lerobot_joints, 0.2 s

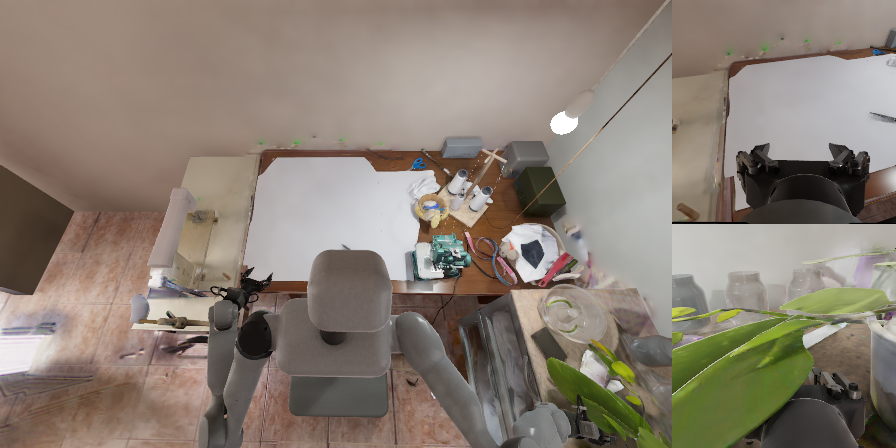R joints 20 -60 -100 82 116 19 15, -246 -929 207, -7 -90 -42, -100 8 0, 43. L joints 116 -70 -72 -137 -25 34 33, 298 326 201, 79 -24 -57, -27 -96 2, 89. Camera -121 -28 1427, 47 3 -88, 2 -100 -2
{"right_j1.pos": 20.1, "right_j2.pos": -59.7, "right_j3.pos": -99.5, "right_j4.pos": 82.2, "right_j5.pos": 116.4, "right_j6.pos": 19.4, "right_j7.pos": 14.9, "right_grip.pos": 48, "left_j1.pos": 116.0, "left_j2.pos": -69.7, "left_j3.pos": -72.3, "left_j4.pos": -136.6, "left_j5.pos": -24.6, "left_j6.pos": 33.6, "left_j7.pos": 32.7, "left_grip.pos": 100}

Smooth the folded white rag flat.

{"right_j1.pos": 20.0, "right_j2.pos": -59.9, "right_j3.pos": -99.7, "right_j4.pos": 82.5, "right_j5.pos": 116.2, "right_j6.pos": 19.6, "right_j7.pos": 14.9, "right_grip.pos": 49, "left_j1.pos": 116.0, "left_j2.pos": -69.7, "left_j3.pos": -72.3, "left_j4.pos": -136.6, "left_j5.pos": -24.6, "left_j6.pos": 33.6, "left_j7.pos": 32.7, "left_grip.pos": 100}
